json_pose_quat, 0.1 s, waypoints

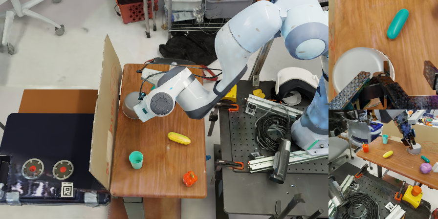R 606 -68 85, 11 -58 -81, -99 4 -17, 49. Camera 517 695 1250, 4 -52 -85, -100 -8 0
{"arm": {"position": [0.606, -0.068, 0.085], "rotation": [0.162, 0.640, -0.703, 0.266], "gripper": 0.049}}

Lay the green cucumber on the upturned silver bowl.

{"arm": {"position": [0.612, -0.120, 0.092], "rotation": [0.074, 0.597, -0.784, 0.150]}}
